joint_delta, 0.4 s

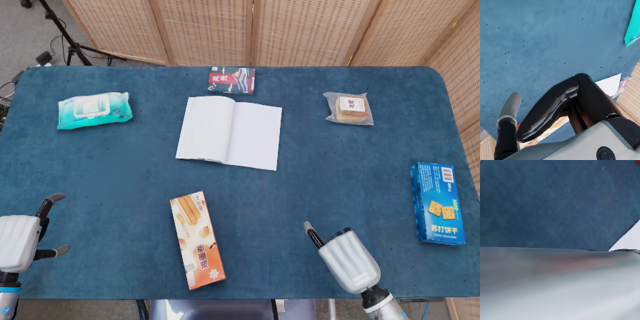R joints 15 -75 -3 -105 -100 75 -54, 309 -211 128, 29 33 -90, 63 65 43, 103, tips -34 65 138, -44 155 144, -40 75 88, -58 70 83, -71 71 70. L joints -7 -73 -4 -91 86 85 6, 344 375 146, 46 -42 -78, 87 2 50, 105, tips 6 67 140, 16 161 144, 25 77 92, 37 78 76, 51 81 63. Camera 222 -16 833, 38 0 -93, 1 -100 1

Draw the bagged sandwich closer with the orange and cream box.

R550468499481472452403500
